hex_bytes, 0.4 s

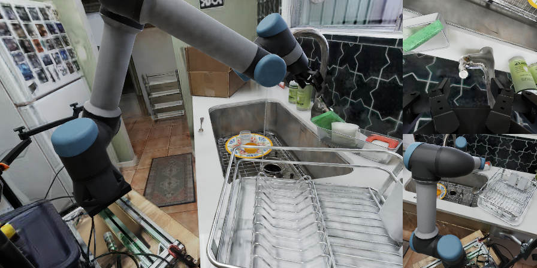R 365 252 738, 59 77 24, -38 0 92, 59. Camera 692, -6 47 88, 99 13 0

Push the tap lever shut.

done
